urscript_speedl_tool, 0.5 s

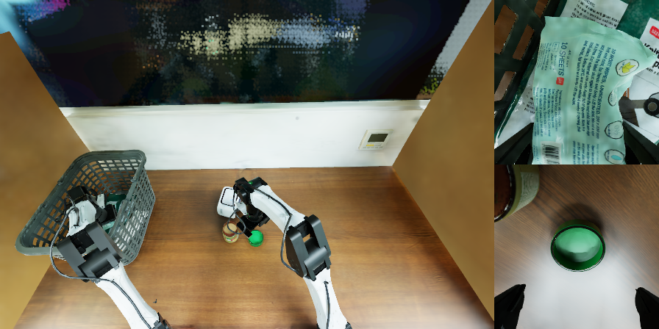R 22 799 405, 5 100 -6, 75 0 66, 82. L -620 834 467, -19 93 31, 87 2 49, 67. Camera 894, -1 73 69, 100 2 0

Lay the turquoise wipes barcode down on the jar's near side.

speedl(in_tool([0.000, 0.000, 0.000, 0.00, 0.00, 0.00]), a=5) # right
rq_move(44) # right
speedl(in_tool([0.025, 0.023, -0.127, -0.05, 0.03, -0.05]), a=5) # left
rq_move(142) # left
